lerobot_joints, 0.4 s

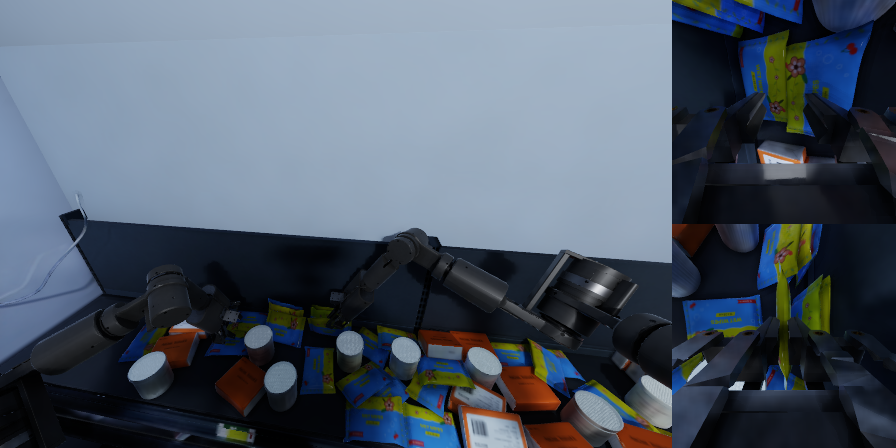R joints -16 89 27 -57 69 73 -36, 593 6 91, 22 44 -87, 98 -13 17, 8. L joints -129 -68 145 -108 -26 95 39, 607 311 51, 42 -6 -91, -90 12 -42, 43. Torso joints 285. Base. Camera 107 -1 653, 90 -1 -44, 0 -100 1
{"right_j1.pos": -16.3, "right_j2.pos": 89.2, "right_j3.pos": 26.7, "right_j4.pos": -56.8, "right_j5.pos": 68.9, "right_j6.pos": 73.4, "right_j7.pos": -36.1, "right_grip.pos": 10, "left_j1.pos": -129.1, "left_j2.pos": -67.9, "left_j3.pos": 144.6, "left_j4.pos": -108.2, "left_j5.pos": -26.3, "left_j6.pos": 94.9, "left_j7.pos": 39.4, "left_grip.pos": 55, "t1.pos": 284.5, "forward.pos": 0.0, "left.pos": 0.0, "turn_left.pos": 0.0}

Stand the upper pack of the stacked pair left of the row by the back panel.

{"right_j1.pos": -17.7, "right_j2.pos": 89.3, "right_j3.pos": 26.5, "right_j4.pos": -56.1, "right_j5.pos": 68.5, "right_j6.pos": 71.9, "right_j7.pos": -36.9, "right_grip.pos": 5, "left_j1.pos": -128.6, "left_j2.pos": -68.5, "left_j3.pos": 143.8, "left_j4.pos": -108.2, "left_j5.pos": -25.7, "left_j6.pos": 95.4, "left_j7.pos": 40.1, "left_grip.pos": 56, "t1.pos": 284.5, "forward.pos": 0.0, "left.pos": 0.0, "turn_left.pos": 0.0}
